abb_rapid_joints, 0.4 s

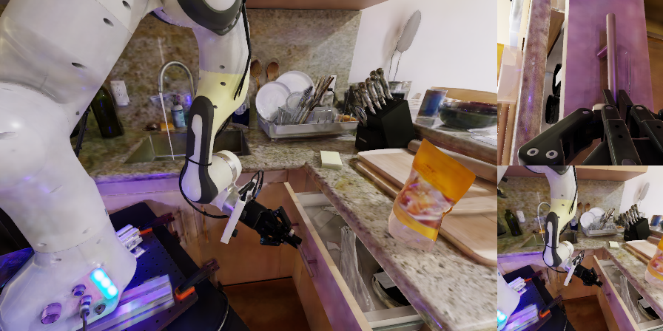R joints -12 41 10 -141 -110 100 75, 401 -225 75, 26 -92 -29, -30 21 -93, 11. Camera 39 -424 513, 61 64 -46, 72 -69 -1
MoveAbsJ [-11.9,41.0,10.4,-141.5,-109.7,99.9,75.0], vmax, fine, tool0;
g_MoveTo 11.1;

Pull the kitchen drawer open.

MoveAbsJ [-11.3,33.2,16.5,-153.5,-101.2,105.7,73.0], vmax, fine, tool0;
g_MoveTo 0.0;
